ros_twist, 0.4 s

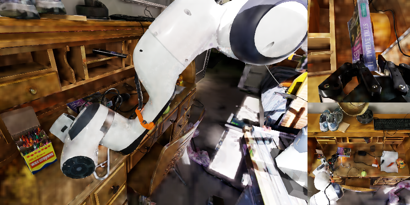R 799 39 66, 64 -74 -20, -13 15 -98, 33. Camera 369 458 445, 25 -84 -48, -94 -32 7

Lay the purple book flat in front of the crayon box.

twist: {linear: {x: -0.005, y: 0.005, z: 0.023}, angular: {x: -0.07, y: -0.05, z: 0.01}}
gripper: {position: 0.000}
